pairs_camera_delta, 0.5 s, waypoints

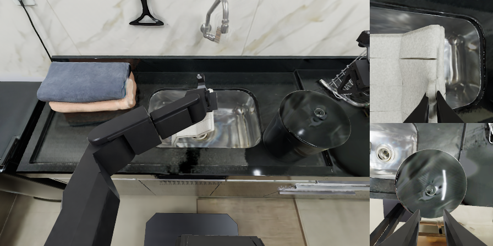R 437 -90 501, 0 28 96, 100 -7 2, 33. L 93 -68 765, 31 8 95, 95 -10 -30, 9. Camera 931, -1 -47 -88

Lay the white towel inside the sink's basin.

R: position x=+0 y=+0 z=+0 grip=-1 | L: position x=+57 y=+61 z=+102 rotation rx=+0.9 ry=+9.2 rz=-8.2 grip=-9
